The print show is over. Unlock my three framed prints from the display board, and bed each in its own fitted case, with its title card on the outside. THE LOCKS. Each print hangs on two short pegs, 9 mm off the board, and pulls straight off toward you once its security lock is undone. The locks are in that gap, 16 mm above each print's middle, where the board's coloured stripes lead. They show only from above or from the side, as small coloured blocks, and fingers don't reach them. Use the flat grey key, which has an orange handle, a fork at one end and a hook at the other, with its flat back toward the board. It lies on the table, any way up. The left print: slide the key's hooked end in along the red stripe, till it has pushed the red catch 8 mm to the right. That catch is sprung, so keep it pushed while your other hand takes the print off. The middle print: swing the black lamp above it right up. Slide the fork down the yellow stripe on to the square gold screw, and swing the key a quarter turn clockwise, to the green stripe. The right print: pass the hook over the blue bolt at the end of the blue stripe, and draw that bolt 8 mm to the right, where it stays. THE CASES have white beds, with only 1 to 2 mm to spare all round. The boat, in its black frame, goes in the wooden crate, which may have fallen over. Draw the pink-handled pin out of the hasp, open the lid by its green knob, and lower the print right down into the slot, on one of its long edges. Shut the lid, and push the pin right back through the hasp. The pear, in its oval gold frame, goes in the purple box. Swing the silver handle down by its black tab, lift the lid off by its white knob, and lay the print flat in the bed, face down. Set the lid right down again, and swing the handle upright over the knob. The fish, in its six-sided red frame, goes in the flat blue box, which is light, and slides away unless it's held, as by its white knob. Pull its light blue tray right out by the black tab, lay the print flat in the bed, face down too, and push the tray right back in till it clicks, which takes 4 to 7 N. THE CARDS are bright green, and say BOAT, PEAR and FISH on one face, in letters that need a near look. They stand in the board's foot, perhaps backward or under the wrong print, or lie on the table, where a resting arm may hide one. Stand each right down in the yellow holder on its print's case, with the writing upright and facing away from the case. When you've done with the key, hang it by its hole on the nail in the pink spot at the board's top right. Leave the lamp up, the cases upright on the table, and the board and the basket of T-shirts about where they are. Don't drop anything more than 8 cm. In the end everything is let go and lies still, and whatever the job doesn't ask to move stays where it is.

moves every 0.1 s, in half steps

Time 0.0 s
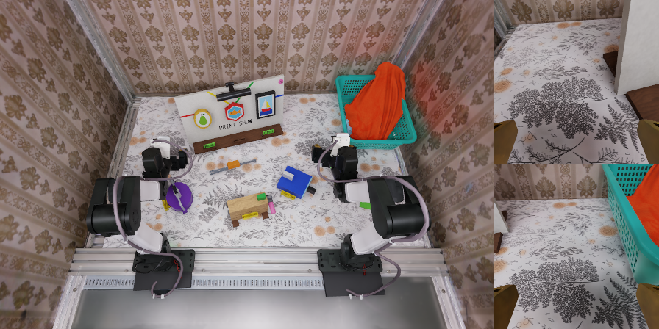C561 R573713387501537593600500498093 L421717387495544589600505503093

R497458481500498500500 L502456481
R492416464498496499500 L504414462500504500500
R486402443498490499500 L513400442500510500500
R476414435496486498500 L524414432496516500500
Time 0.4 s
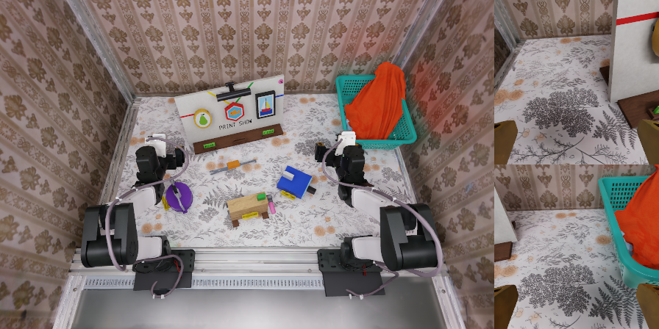C561 R574701381501534594600501499093 L421703382496540592600505502093

R465454430486480496500 L533460425485522500500
R467488446482482496500 L529496440478520499500
R468486444483480495500 L532492438480522500500
R466476439485478495500 L536482433483524499500
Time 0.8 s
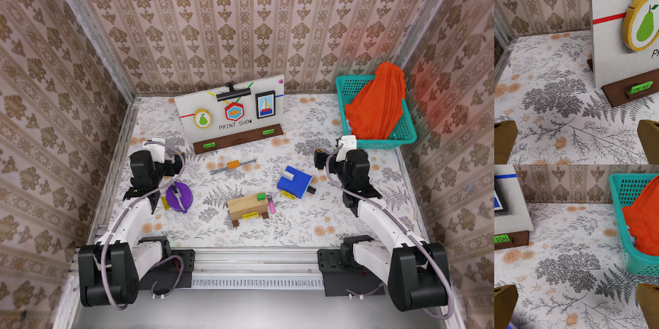C561 R570698372494541591600500506093 L425700372503546589600505494093

R459458429489474495500 L540462426487526499500
R465454445495478498500 L534462443494524499500
R466460443493478497500 L538466440491524500500
R467468437489476495500 L541472433487526501500
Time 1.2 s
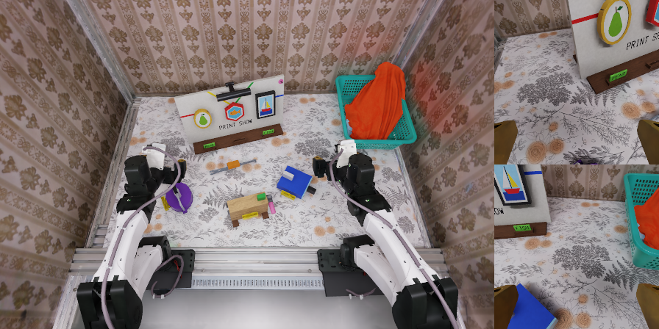C561 R565693362486544589599499516093 L429694363510549587599505486093

R462460424489474495500 L546462422487528499500
R468458440493478497500 L536462437492526499500
R469462436493478497500 L541468433490528498500
R469468432488480497500 L544472425487528499500
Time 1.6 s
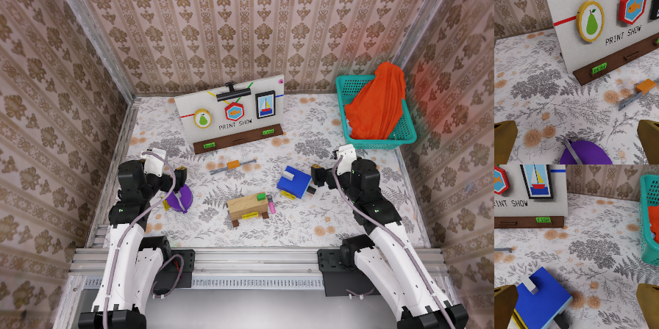C561 R561687353478548585597499526093 L433689354518551584597504476093

R466462419488476497500 L549464414487530499500
R476464437493482497500 L539466432492526499500
R482462437493486497500 L542466429492528499500
R480464432491484496500 L544470425490528498500
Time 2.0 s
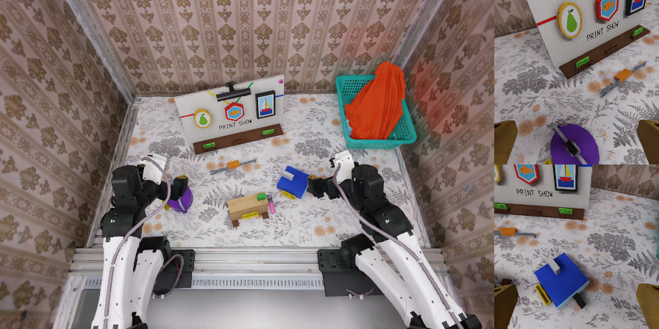C561 R555683343467551579592499539093 L437683344526554580595503467093

R478460427490484498500 L548464416490530498500
R492462439494492499500 L541466428492526499500
R499468447496498500500 L535472435492524499500
R504474456495502498500 L530480441490520498500
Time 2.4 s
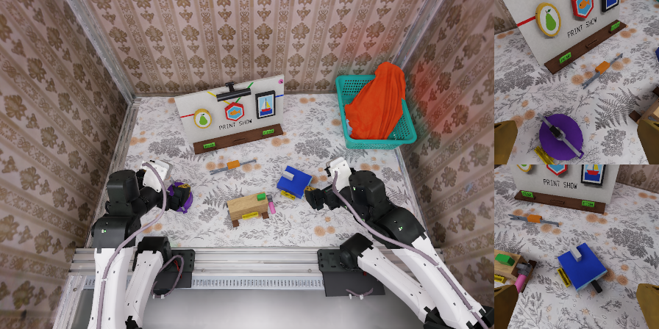C561 R550679333459556572587500549093 L442678336533557575591502458093

R504470460496502500500 L530480443495518498500
R509466469499506502500 L525476448497516497500
R512472477499508502500 L517478457497512497500
R512476483500508500500 L508480466496506498500
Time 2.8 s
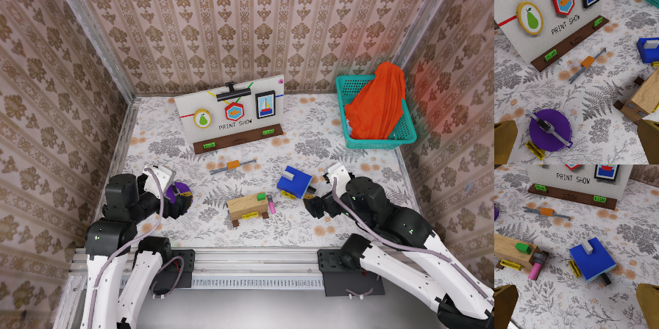C561 R548677327456558569584500554093 L445676330539558571587501451093

R514476489501508503500 L509482469499506497500
R513476490501508503500 L510484472499506497500
R509476489501506503500 L507484475
R508476488 L504480476499502497500
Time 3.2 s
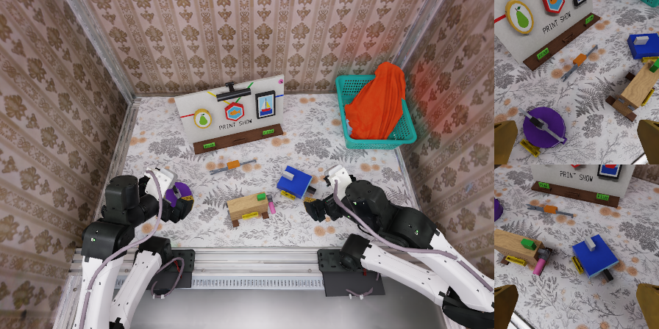C561 R547676324455559567583501555093 L447675327543559568584500446093

R509478495504508502500 L500480480
R513482501504510502500 L493484486
R515482506504512502500 L496488489
R515482506504510502500 L498490490
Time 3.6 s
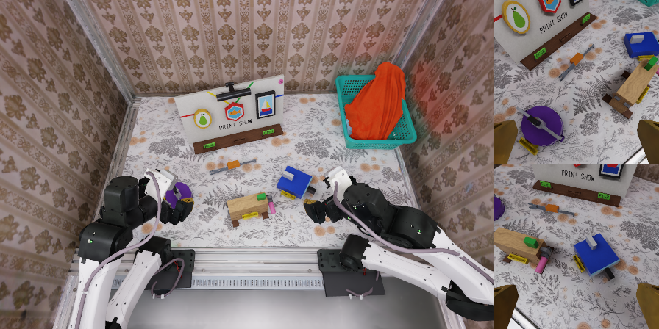C561 R547675323455559567584501555093 L447674325544560567584500446093

R511480505503508503500 L497488492
R511480505503508503500 L497488492
R508484506503506503500 L499488493
R505492504 L501492494
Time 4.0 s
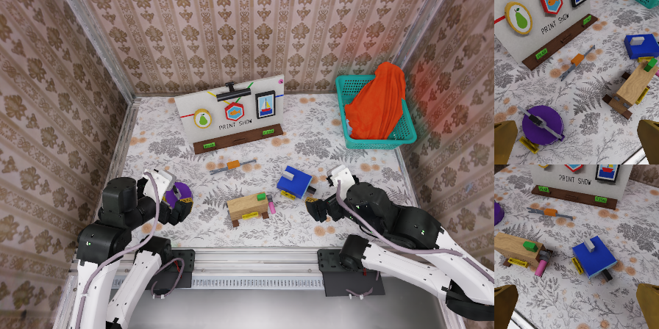C561 R548673324456558569585501553093 L447673325543559568585499447093

L502496496
hold
hold
hold
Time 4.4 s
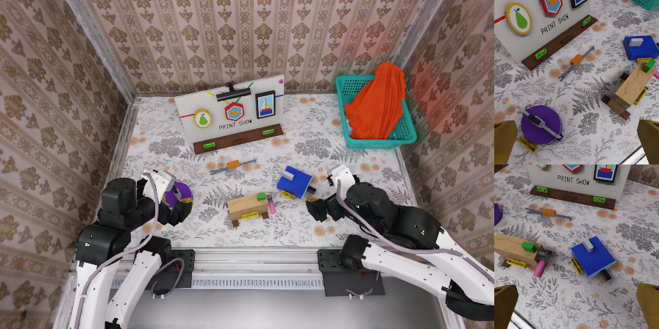C561 R549673324457558569585501553093 L447673324543559568585498447093

hold
hold
hold
hold
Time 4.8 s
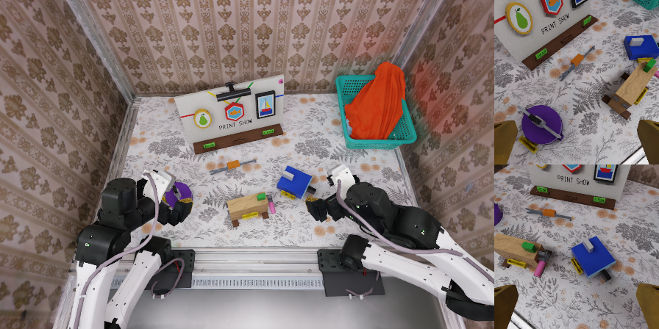C561 R549673324457558569585501552093 L447673324543559568585499447093

hold
L512502527507494499460
L526504555510488498460
L535504583515482496460
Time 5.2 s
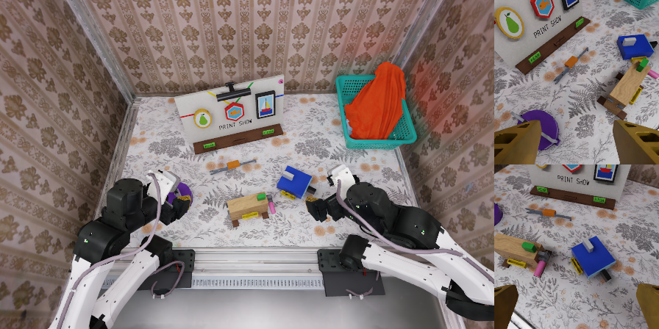C561 R549673324457558569585501552093 L451674325547558567582499443050

L516504583513472495460
L514502596515466496460
L524498598518470493474
L536502606521474492492
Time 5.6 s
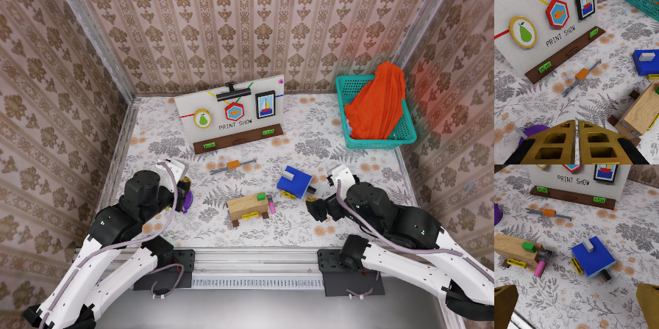C561 R549673324457558569585501552093 L454675336539555574588501453000

L527502586516478494500
L527496586521478492500
L531488588524478491500
L538494598524478491500
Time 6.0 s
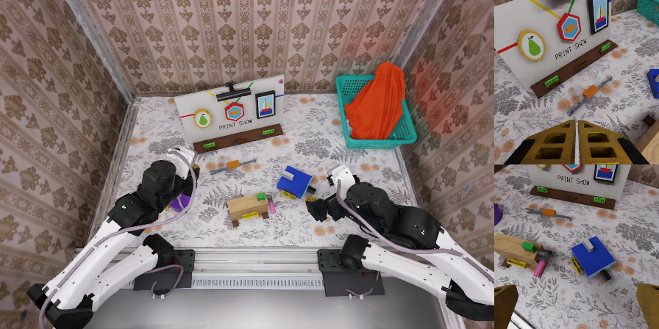C561 R549673324457558569585501552093 L459676348533550580592503461000

L529498578518482493500
L527496578521482492500
L530496581522480490500
L536496592525478489500
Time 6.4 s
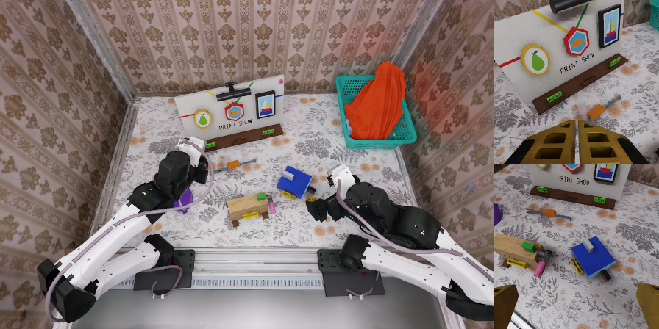C561 R549673324457558569585501552093 L464677359527544586595504468000

L528498574519482491500
L527498573519482491500
L528488576524482491500
L535492590524478491500
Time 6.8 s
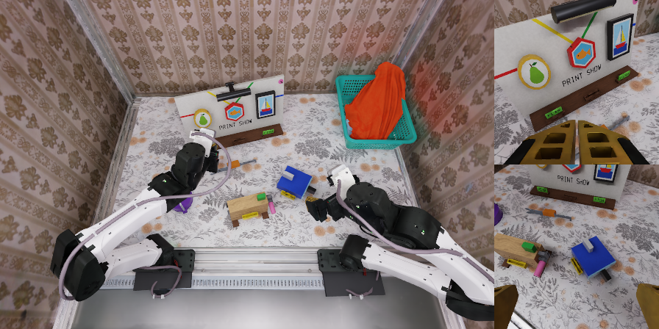C561 R549673324457558569585501552093 L469681370520541589597505476000

L526490570521484492500
L527474573525482489500
L528464580528480486500
L537472595528478486500
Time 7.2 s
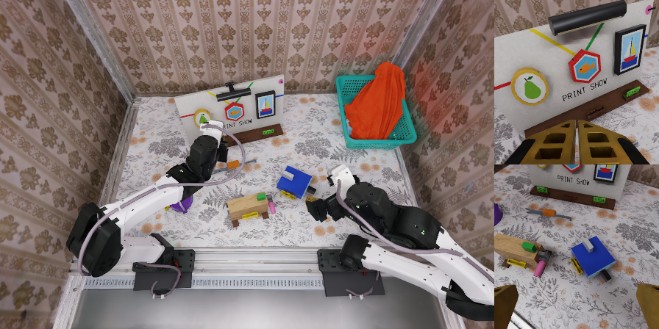C561 R549673324457558569585501552093 L474682380514535593598505483000

L527482571522484490500
L525482568522482490500
L527478573525482489500
L534484585524480491500
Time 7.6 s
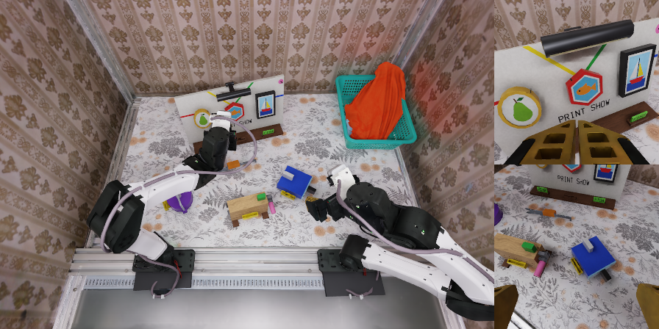C561 R549673324457558569585501552093 L479681391508528596600504491000

L525494566518484493500
L517494556518484495500
L514488548518486495500
L516490549516486494500
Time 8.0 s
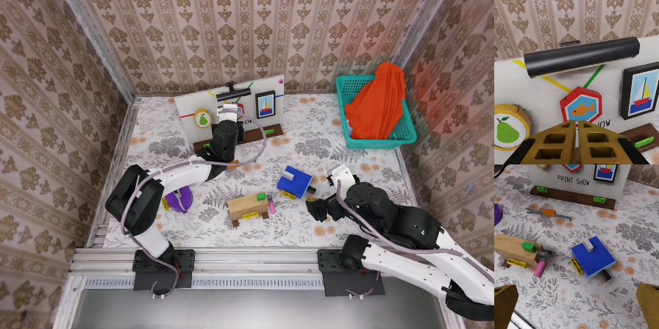C561 R549673324457558569585501552093 L482681399502521598600502497000

L514500541512488497500
L511504535512490499500
L509506530509492500500
L508506527509492500500
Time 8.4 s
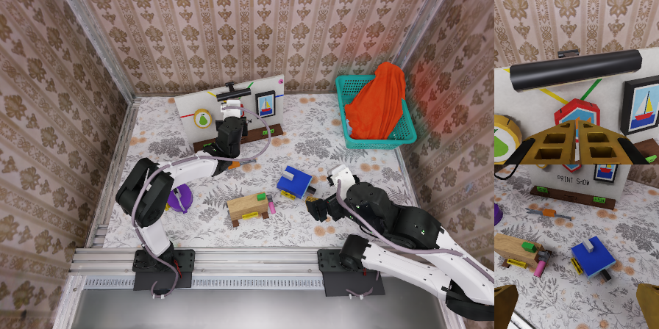C561 R549673324457558569585501552093 L484680404499518598600500501000

L508506526507494499500
L507508525506494501500
L507512525506494501500
L504512519505494502500
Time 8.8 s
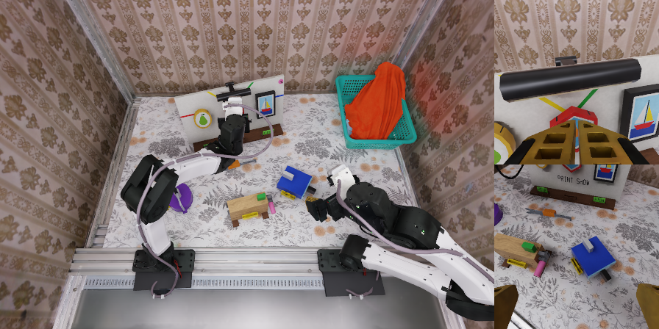C561 R549673324457558569585501553093 L485680407497516599600499503000

L502514516504494502500
L500512511
L500510509
L500514509
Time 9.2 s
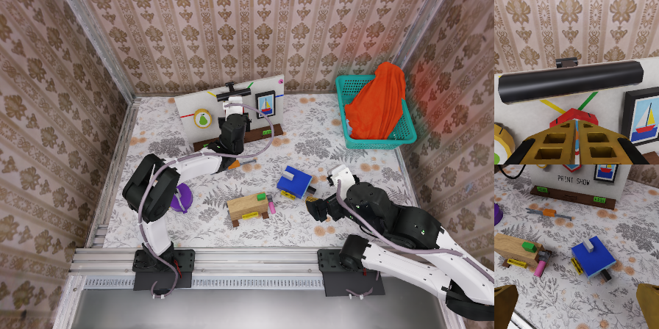C561 R548673324456558569585501553093 L485680407496515599600498504000

L502514510
L501514507
L500506504
hold
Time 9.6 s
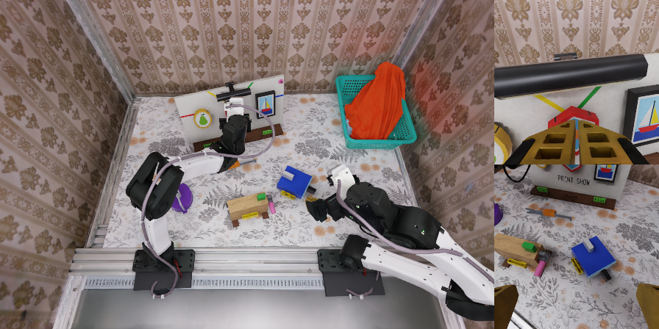C561 R548673324456558569585501553093 L486682408495515599600499505000

hold
hold
hold
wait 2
L497502521
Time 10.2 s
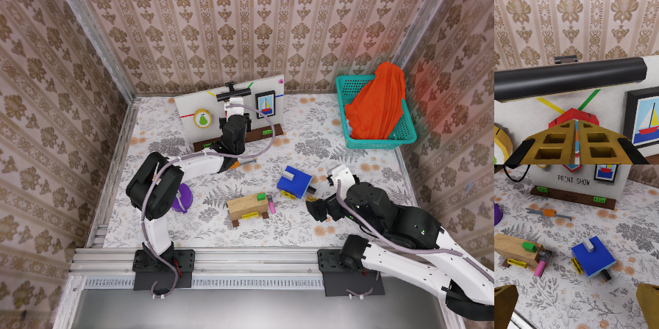C561 R548673324456558569585501553093 L486681408495514599600499505000

L494502539
L494506554
L489512559
L489492545497504503500
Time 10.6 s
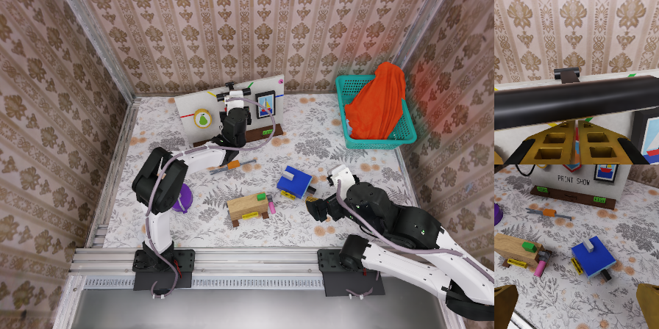C561 R548673324456558569585501553093 L485680415492512599600498508000

L495470531494506504500
L498448525495508502500
L494438528495506502500
L487444534494506504500
